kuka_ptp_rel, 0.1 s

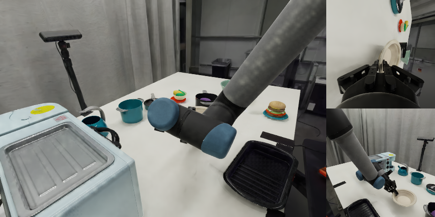R joints -183 -52 115 -162 -142 -12, 561 -85 66, 7 -79 -61, 6 -61 79, 13. Camera 347 422 430, 50 -73 -46, -84 -54 -5

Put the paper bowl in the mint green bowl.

PTP_REL {A1 0.00, A2 -0.65, A3 -0.03, A4 0.69, A5 0.00, A6 0.00}
